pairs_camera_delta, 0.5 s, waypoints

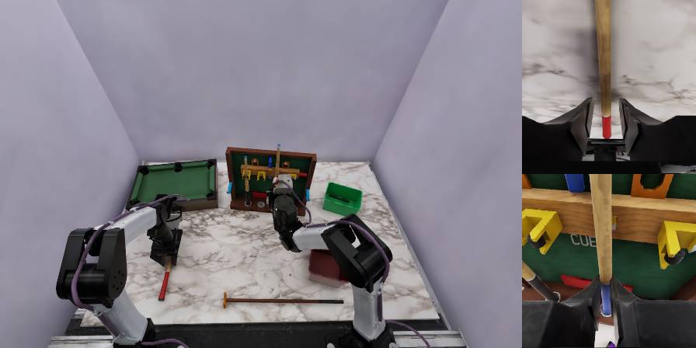R 57 58 912, -7 -70 71, 100 -6 4, 14. L -322 305 837, -1 69 72, 100 -2 4, 32. Camera 840, 1 -68 -73

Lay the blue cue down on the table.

R: position x=+7 y=+7 z=-48 rotation rx=+2.4 ry=+0.8 rz=+3.2 grip=-14 | L: position x=+1 y=-8 z=-37 rotation rx=-4.3 ry=+0.4 rz=+0.1 grip=+1
